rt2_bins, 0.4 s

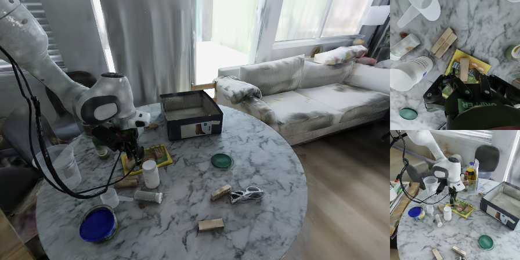R 535 -19 33, -1 -1 -100, 10 100 -1, 57. Camera 216 -545 561, 67 48 -56, 58 -82 0

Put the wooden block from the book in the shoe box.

0 128 128 124 128 128 128 91
